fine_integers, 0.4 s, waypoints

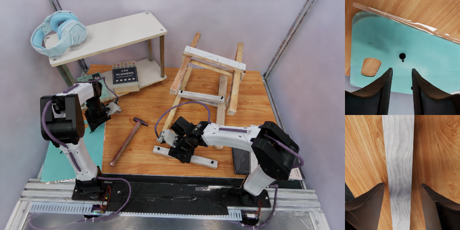R 172 -48 26, 7 33 -94, 98 -22 0, 55. L 289 395 44, -7 9 -99, -83 -55 1, 23. Camera -173 15 846, 57 -1 -82, 3 -100 3
17198,-4779,2565,-22627,-18133,-3935,5474,28948,39500,4383,-27279,14615,1634,2328

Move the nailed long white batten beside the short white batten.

17020,-5059,2450,-22681,-18180,-3755,5394,28965,39503,4444,-27270,14608,1606,2348
